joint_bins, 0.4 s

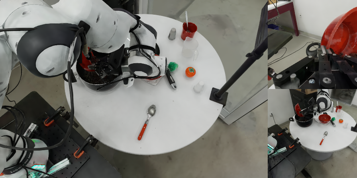R joints -7 43 -8 -108 47 83 25, 430 90 207, -48 83 -28, 87 47 -11, 3. Camera 189 -379 956, 34 30 -89, 65 -76 0

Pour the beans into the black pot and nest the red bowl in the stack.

119 154 132 159 131 102 145 0
